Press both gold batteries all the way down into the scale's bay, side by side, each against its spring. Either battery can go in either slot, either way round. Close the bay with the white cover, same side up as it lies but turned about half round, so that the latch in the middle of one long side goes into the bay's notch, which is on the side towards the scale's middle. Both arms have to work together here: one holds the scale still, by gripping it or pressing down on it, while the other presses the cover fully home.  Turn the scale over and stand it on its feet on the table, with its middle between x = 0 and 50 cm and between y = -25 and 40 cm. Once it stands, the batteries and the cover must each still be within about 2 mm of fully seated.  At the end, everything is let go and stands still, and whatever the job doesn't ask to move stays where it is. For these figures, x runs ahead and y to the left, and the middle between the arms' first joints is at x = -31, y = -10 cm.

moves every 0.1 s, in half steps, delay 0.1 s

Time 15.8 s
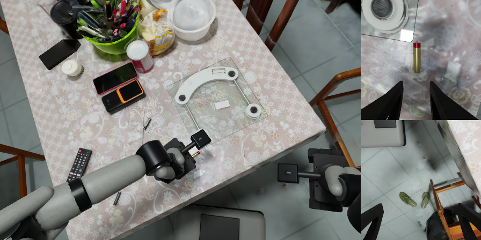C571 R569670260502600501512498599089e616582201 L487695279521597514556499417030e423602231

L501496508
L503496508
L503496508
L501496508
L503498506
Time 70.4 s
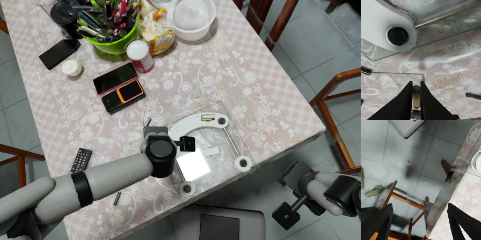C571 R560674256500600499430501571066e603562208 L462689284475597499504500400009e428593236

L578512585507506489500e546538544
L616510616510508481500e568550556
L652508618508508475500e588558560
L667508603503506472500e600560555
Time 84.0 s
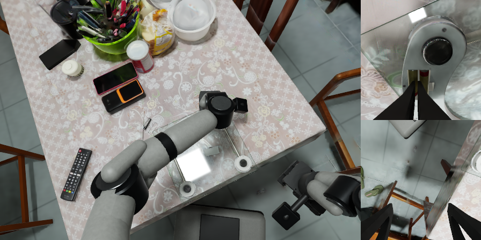C571 R560674256500600499430501571066e603562208 L504701315490599500503500400003e463613253

L501460494500512498540
L509444485500526498540
L508452495496566498532
L507472507492600497512
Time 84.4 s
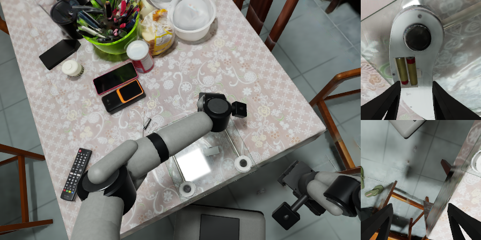C571 R560674256500600499430501571066e603562208 L503696312490599499488497401040e458609252

L501486508490612499500
L493490509490612501500
L499490506490612501500
L505486508492612499500
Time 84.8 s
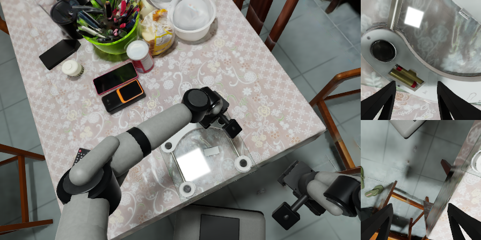C571 R560674256500600499430501571066e603562208 L502696311489599497422490439047e454603252

L520482482501578494500
L529484449507544493500
L523488442510528495500
L507488447510524495500
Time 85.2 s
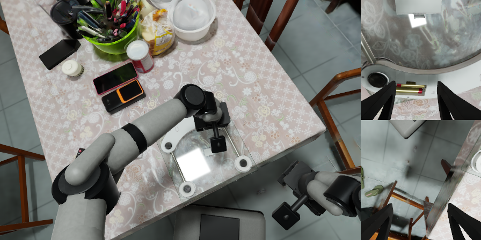C571 R560674256500600499430501571066e603562208 L504695305491600502402491483047e453600252

L505488447512524497500
L510486453512524495500
L512486477508516495500
L512486483506512495500
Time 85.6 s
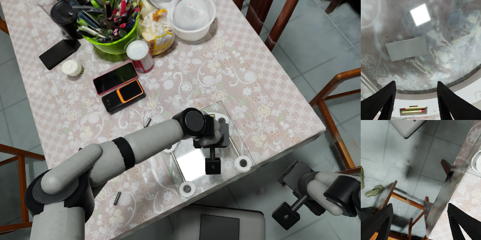C571 R560674256500600499430501571066e603562208 L504695293493599507400493498047e446597248

L510486481508512497500
L514488475508514497500
L514490481506512495500
L511488491506508495500
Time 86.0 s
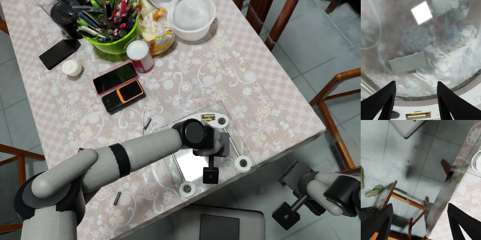C571 R560674256500600499430501571066e603562208 L504695288494599510400493505047e443595247

L511488493506508497500
L513488493506508497500
L514488495504506496500
L512488495504506496500
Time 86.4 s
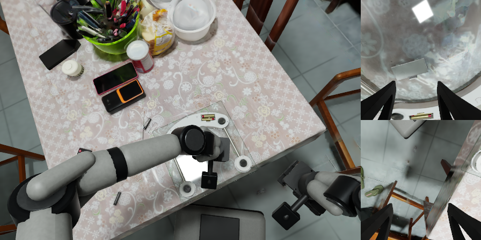C571 R560674256500600499430501571066e603562208 L504695285495599512401494509047e442594246

L512490495504506498500
L514490495504506498500
L514490501502550504500
L512490503501596510500
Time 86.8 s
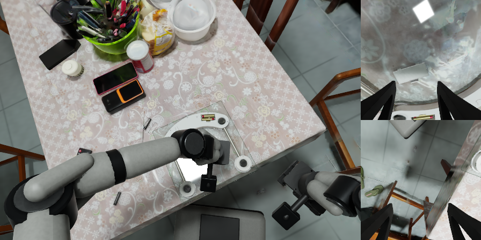C571 R560674256500600499430501571066e603562208 L504695283496599513402494516047e442593246

L513488507497616514500
L517486506497616514500
L516488502497614514500
L516490498495614515500
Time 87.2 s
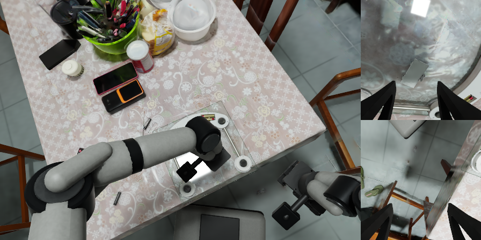C571 R560674256500600499430501571066e603562208 L504695284497599514442486580047e450591250

L514490499497568508500
L518486502500522502500
L519488506
L513490507
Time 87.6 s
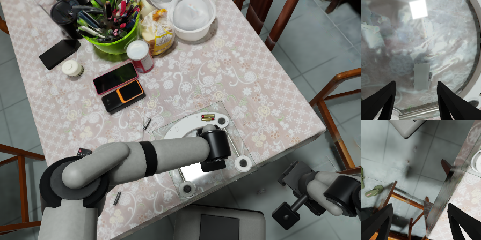C571 R560674256500600499430501571066e603562208 L504695283495599513478486597047e455589251

L513490505
L515490505
L512492503
L506496501
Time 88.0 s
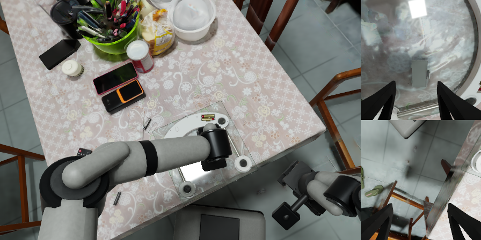C571 R560674256500600499430501571066e603562208 L505694284496599514478486596047e455589251

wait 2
L502502502
L502506504
L504510504
L502512504e518492502
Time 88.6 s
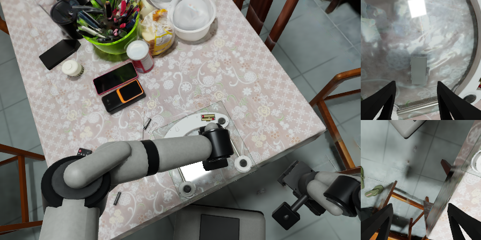C571 R560674256500600499430501571066e603562208 L505694284496599514478485596047e456589251

L502512504e520488504
L500514498
L503510506
L500512504
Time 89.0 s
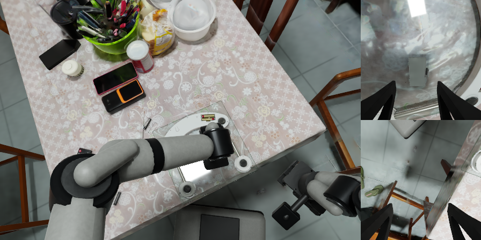C571 R560674256500600499430501571066e603562208 L506696285496599514478485596047e459588252

L500514502
L500514504e518496502
L502514502e520494502
L500514498
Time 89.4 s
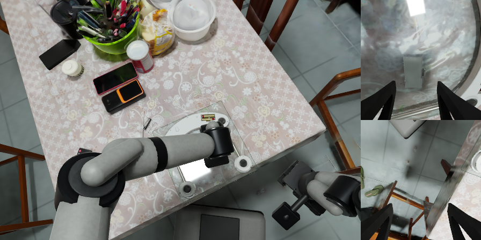C571 R560674256500600499430501571066e603562208 L506699286496599514478485596047e461589252

L505508506
L500510502
L500514498
L500510498
